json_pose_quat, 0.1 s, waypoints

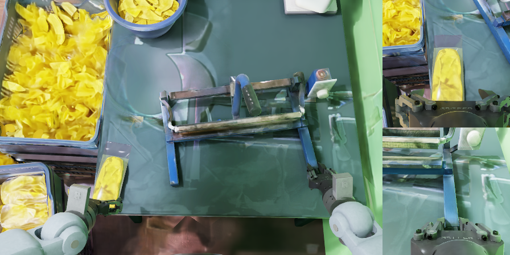R 413 -366 27, 66 5 -75, 10 -100 2, 27. L 321 263 94, 44 -8 -89, -19 -98 0, 102. Camera 115 14 1306, 32 -1 -95, -2 -100 0
{"right": {"position": [0.413, -0.366, 0.027], "rotation": [0.009, -0.933, -0.048, -0.356], "gripper": 0.027}, "left": {"position": [0.321, 0.263, 0.094], "rotation": [0.020, 0.969, -0.096, 0.229], "gripper": 0.102}}

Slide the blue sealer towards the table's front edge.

{"right": {"position": [0.408, -0.349, 0.037], "rotation": [0.030, -0.930, -0.068, -0.361], "gripper": 0.000}, "left": {"rotation": [0.021, 0.968, -0.097, 0.229], "gripper": 0.103}}
